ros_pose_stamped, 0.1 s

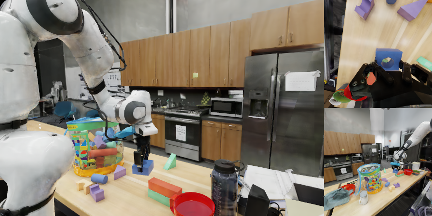R 448 -10 117, 0 2 -100, 96 27 1, 70. Camera -173 -478 490, 86 50 -14, 50 -87 -3
pose: {position: {x: 0.4485, y: -0.0103, z: 0.1167}, orientation: {x: -0.604, y: -0.797, z: -0.008, w: 0.004}}
gripper: {position: 0.0699}

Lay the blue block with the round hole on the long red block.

pose: {position: {x: 0.4414, y: -0.0525, z: 0.1208}, orientation: {x: -0.601, y: -0.800, z: 0.000, w: -0.001}}
gripper: {position: 0.0303}
